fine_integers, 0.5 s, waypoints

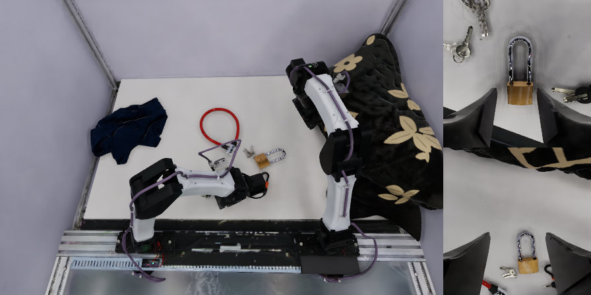R 409 -265 181, 15 -49 -86, -95 -32 1, 70. L 163 25 21, 41 22 -89, 43 -90 -2, 49. Camera -163 2 965, 50 5 -87, 2 -100 -4
40867,-26549,18069,22398,-16115,6041,7040,16308,2520,2124,-28601,-6427,-6970,4871

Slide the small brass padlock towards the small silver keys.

40866,-26549,18067,22395,-16106,6027,7136,16435,2202,1952,-28690,-6492,-7020,4568
